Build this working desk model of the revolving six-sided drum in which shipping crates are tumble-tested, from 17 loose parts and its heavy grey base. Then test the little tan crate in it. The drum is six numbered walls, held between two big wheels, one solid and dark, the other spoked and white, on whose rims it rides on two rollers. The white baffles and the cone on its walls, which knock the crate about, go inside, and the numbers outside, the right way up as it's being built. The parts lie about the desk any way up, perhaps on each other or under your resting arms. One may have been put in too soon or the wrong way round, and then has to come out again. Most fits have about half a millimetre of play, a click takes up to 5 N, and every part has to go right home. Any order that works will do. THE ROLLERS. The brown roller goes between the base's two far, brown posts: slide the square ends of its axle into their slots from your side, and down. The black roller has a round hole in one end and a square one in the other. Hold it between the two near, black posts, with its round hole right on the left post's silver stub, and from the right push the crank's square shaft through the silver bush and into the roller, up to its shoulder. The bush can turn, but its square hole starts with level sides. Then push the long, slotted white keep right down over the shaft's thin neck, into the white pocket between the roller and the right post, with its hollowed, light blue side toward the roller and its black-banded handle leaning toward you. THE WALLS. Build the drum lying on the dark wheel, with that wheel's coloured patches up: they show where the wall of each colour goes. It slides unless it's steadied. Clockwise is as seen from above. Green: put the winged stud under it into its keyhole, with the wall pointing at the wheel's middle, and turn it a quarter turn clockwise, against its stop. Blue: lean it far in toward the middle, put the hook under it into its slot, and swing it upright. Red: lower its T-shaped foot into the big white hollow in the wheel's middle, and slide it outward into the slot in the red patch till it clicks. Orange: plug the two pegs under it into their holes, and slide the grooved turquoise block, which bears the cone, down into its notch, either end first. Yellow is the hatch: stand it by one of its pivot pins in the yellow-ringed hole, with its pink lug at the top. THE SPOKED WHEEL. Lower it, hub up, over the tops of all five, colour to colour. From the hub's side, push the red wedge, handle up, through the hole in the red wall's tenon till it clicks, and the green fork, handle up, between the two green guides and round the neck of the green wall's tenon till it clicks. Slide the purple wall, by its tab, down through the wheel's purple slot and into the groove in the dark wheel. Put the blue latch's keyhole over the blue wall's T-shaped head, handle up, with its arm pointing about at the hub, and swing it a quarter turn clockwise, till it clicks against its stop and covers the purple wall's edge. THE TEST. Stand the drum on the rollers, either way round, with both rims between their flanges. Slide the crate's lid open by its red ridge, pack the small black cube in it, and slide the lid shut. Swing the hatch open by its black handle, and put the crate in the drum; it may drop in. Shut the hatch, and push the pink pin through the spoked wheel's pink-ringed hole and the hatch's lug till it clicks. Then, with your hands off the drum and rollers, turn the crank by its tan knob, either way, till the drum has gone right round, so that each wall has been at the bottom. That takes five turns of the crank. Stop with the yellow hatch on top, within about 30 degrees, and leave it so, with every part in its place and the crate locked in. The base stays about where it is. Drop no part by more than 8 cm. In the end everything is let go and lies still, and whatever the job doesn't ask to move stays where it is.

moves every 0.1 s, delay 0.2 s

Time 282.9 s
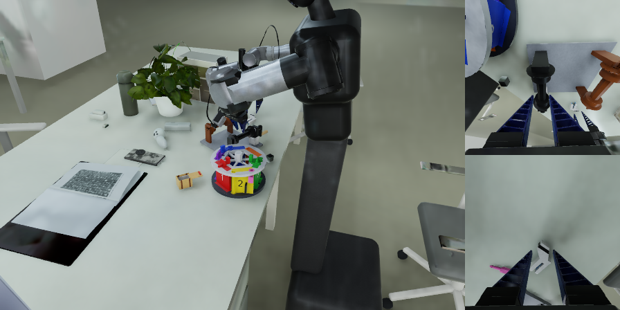C533 R523703663500600500600500503045e579612643 L506683578520597517432501573035e495603500

R500511499
R499509500
R499506500
R500503500499500500468
R500501500499500500468
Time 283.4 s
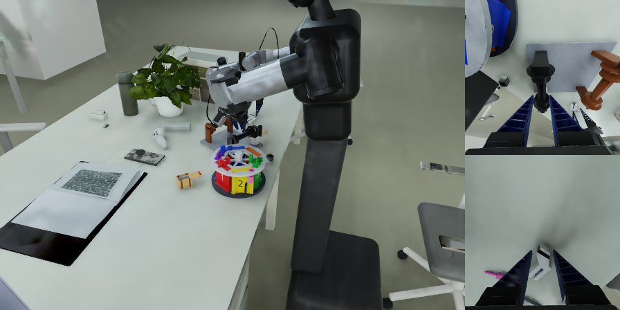C533 R523707663500600500600500503045e578613642 L506683578520597517432501573035e495603500

R499500500500500501480
R498500499500500501486
R499500499500500500486
R499500500500500500486
R500494500
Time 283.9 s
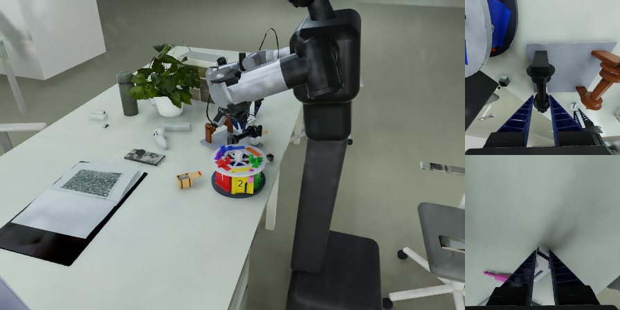C533 R523707663500600500600500503028e578613642 L506683578520597517432501573035e495603500

R500488500
R500484501
R499484500
R500484500
R500490501
